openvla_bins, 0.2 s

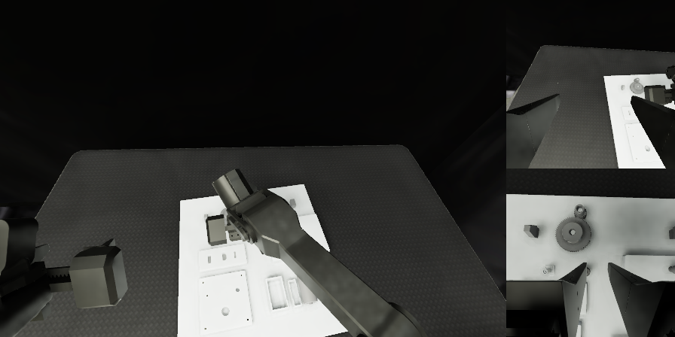R -13 141 569, -10 24 97, 98 -13 13, 26. L -247 112 316, -9 -18 98, 100 -6 8, 86. Camera 602, 3 -62 -79

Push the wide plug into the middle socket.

169 105 150 128 128 128 76 128 128 128 128 128 128 255
